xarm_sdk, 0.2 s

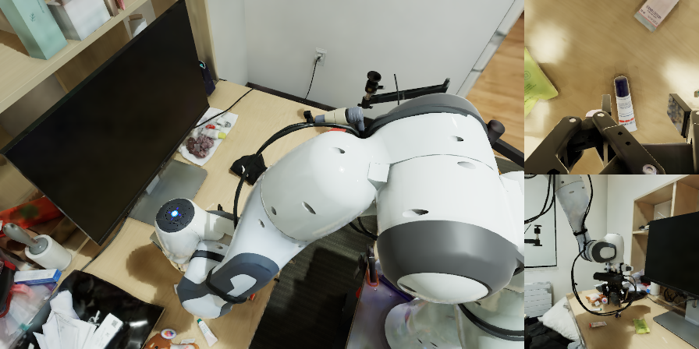R 537 95 74, 3 1 -100, -57 82 -1, 56. Camera 279 276 921, 23 -52 -82, -91 -40 0
arm.set_servo_cartesian([537.2, 95.3, 73.9, -179.6, 1.7, -145.3])
arm.set_gripper_position(546)

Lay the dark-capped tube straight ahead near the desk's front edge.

arm.set_servo_cartesian([550.9, 95.1, 69.7, -179.7, -0.3, -139.4])
arm.set_gripper_position(541)
